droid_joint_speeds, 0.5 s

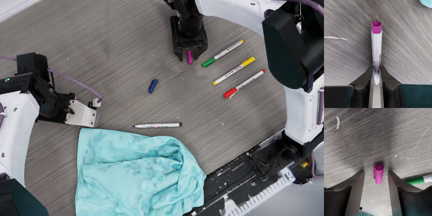R joints 9 124 89 -56 0 34, 363 -223 13, -1 0 -100, -42 -91 0, 38. L joints -20 129 98 -59 -1 110, 421 186 13, -1 1 -100, -76 65 2, 9. Camera 146 0 759, 16 -10 -98, -53 -85 0

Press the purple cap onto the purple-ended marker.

[-0.01, -0.11, 0.00, 0.00, -0.02, -0.01, 1.00, 0.00, 0.00, 0.00, 0.00, 0.00, 0.00, 1.00]
